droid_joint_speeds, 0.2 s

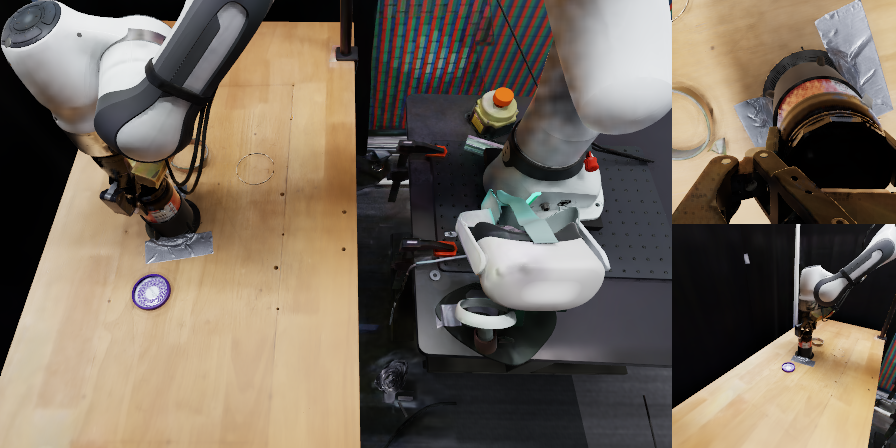R joints -5 37 17 -97 -14 133 28, 670 109 101, 1 0 -100, 19 98 0, 71. Camera 320 480 745, 3 -46 -89, -100 -7 0

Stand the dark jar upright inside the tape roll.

[0.00, 0.00, 0.00, 0.01, 0.00, 0.00, 0.00, 0.65]
